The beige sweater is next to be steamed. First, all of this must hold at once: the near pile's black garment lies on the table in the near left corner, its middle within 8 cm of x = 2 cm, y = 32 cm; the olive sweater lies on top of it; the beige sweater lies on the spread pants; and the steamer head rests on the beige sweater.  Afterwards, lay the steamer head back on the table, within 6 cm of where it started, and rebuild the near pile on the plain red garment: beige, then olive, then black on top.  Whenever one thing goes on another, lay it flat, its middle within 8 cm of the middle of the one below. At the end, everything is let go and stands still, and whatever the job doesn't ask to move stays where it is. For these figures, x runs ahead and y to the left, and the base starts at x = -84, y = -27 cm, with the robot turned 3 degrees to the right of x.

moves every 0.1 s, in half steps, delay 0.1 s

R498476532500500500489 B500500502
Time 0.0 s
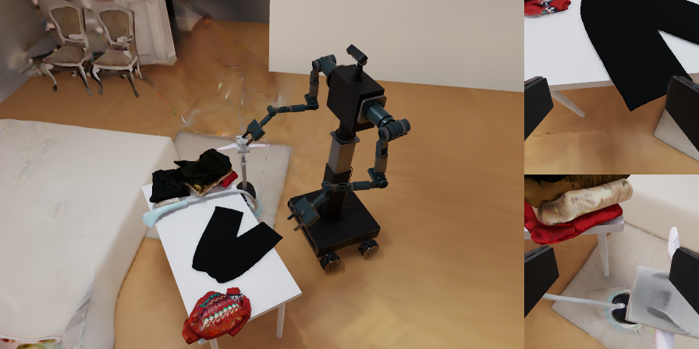C545 R464921761430566473464500593080e594877815 L542918568430566471462500592081e674877616 E500541

R493444566499500502489
R491436578499502502484
R490440578500502500487
R490438578502500501484
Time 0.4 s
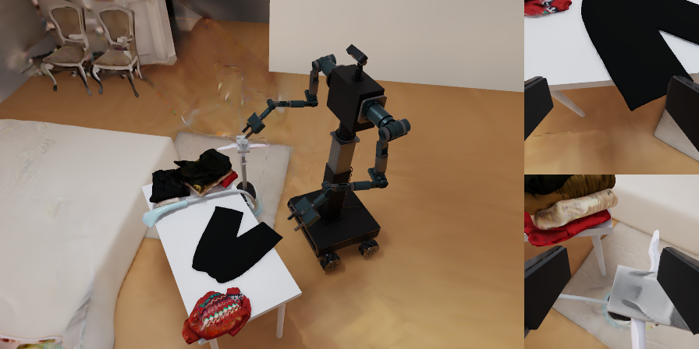C545 R464911772431567472464501593061e593875824 L542918568430566471462500592081e674877616 E500541

R490436578501500503487
R490436578501502503483
R490438578501502503486
R493462545499500502495
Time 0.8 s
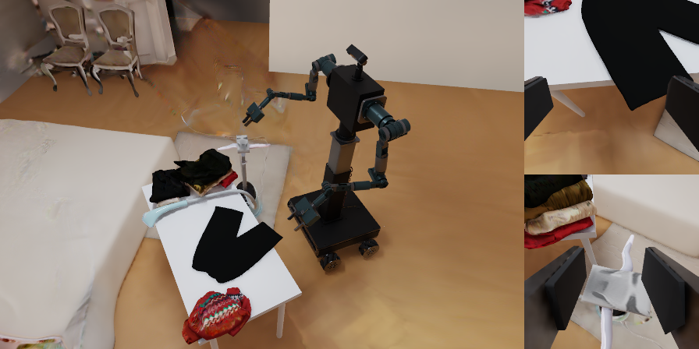C545 R463899788431567473464501593038e591872836 L542918568430566471462500592081e674877616 E500541

R495488513
R497494501
R497494501
R497494501
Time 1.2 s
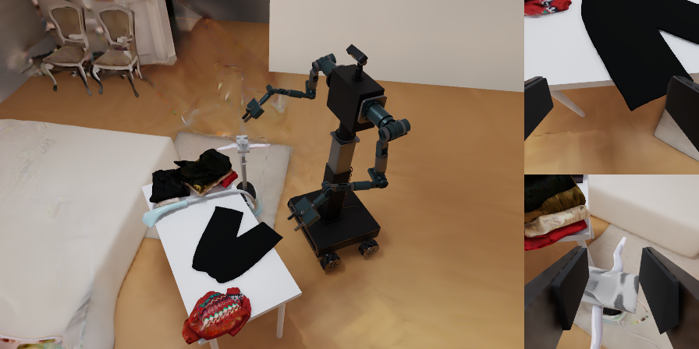C545 R462896792430567473464501593035e590871840 L542918568430566471462500592081e674877616 E500541

R496494500
R497496501
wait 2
R498498495e498500499
R495492481504492501500e488496504
R492486467505484504500e475492509
R487480452509478506500e462488515
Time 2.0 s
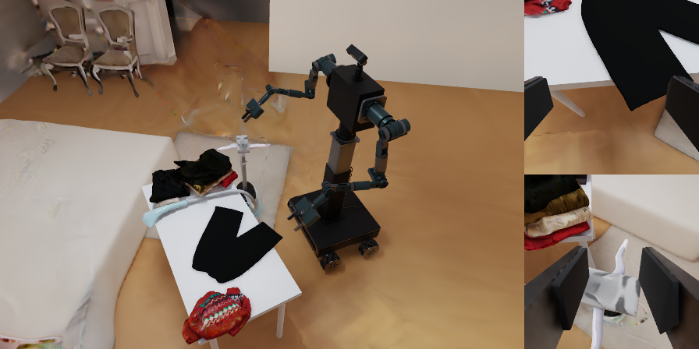C545 R461895790431566471461499592035e588870841 L542918568430566471462500592081e674877616 E500541

R485476440512472507500e448480518
R486468432514466508500e439474523
R488470433520462508500e429466528
R492472434524458510500e425456533
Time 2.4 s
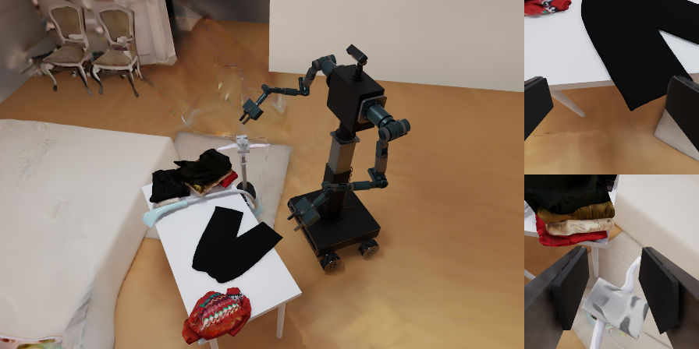C545 R459889776435566462441488580035e577865845 L542918568430566471462500592081e674877616 E500541

R494472446528454511500e421444537
R494476461532454513500e420432539
R495482481536454512500e421422542
R496488505541456510500e427410544
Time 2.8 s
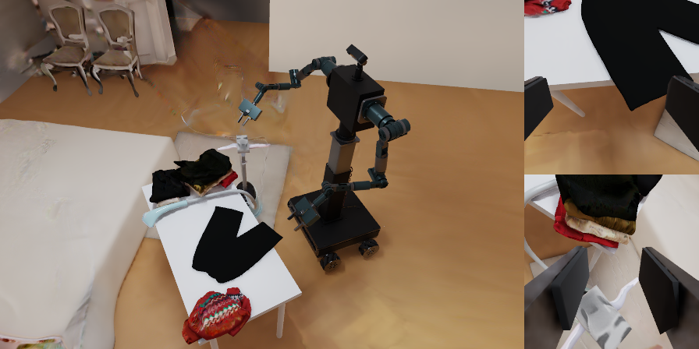C545 R458885765445571456419468550035e560852853 L542918568430566471462500592081e674877616 E500541

R492490538544460509500e435398550
R488490568546462508500e447386552
R484490601549466507500e461380554
R484486632549472502500e480376555
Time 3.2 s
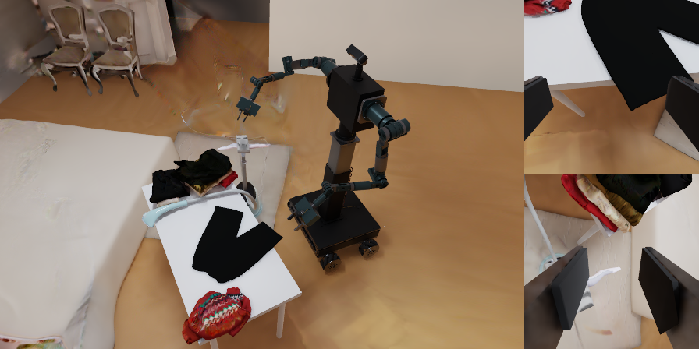C545 R457883775453581466412453508035e548830864 L542918568430566471462500592081e674877616 E500541

R487480663548480500500e499372556
R490472688546486499500e520374558
R503464708543490495500e539380554
R520458725540496492500e560386554
